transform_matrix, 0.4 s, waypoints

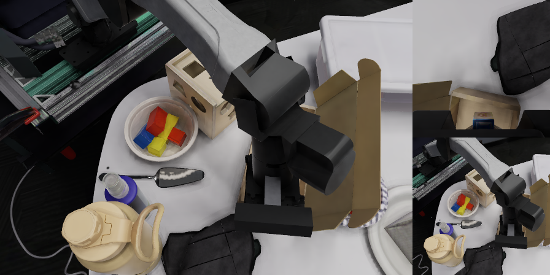R 548 -36 84, 33 -16 -93, -80 -57 -19, 26. Camera 563 -229 582, -30 34 -89, 75 67 0
matrix: 0.497 -0.803 0.327 0.548 -0.809 -0.566 -0.159 -0.036 0.313 -0.186 -0.931 0.084; gripper: 0.026

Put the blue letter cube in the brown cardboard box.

matrix: 0.526 -0.790 0.314 0.548 -0.799 -0.586 -0.135 -0.030 0.291 -0.180 -0.940 0.047; gripper: 0.000
